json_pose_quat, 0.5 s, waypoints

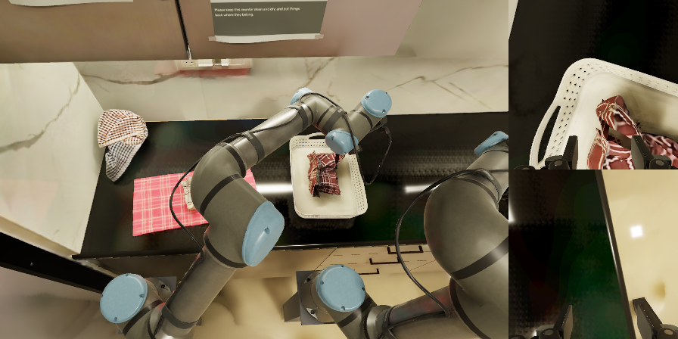R 199 -815 168, 0 0 -100, -98 20 0, 60. L 495 -400 142, 24 -4 -97, -93 -31 -21, 50. Camera -98 -40 1024, 49 -3 -87, -4 -100 1
{"right": {"position": [0.199, -0.815, 0.168], "rotation": [0.001, 0.632, -0.775, -0.001], "gripper": 0.060}, "left": {"position": [0.495, -0.400, 0.142], "rotation": [0.055, -0.803, 0.584, -0.107], "gripper": 0.050}}

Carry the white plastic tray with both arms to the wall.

{"right": {"position": [0.203, -0.810, 0.169], "rotation": [0.001, 0.631, -0.776, 0.000]}, "left": {"position": [0.591, -0.342, 0.132], "rotation": [-0.048, -0.695, 0.716, -0.049]}}
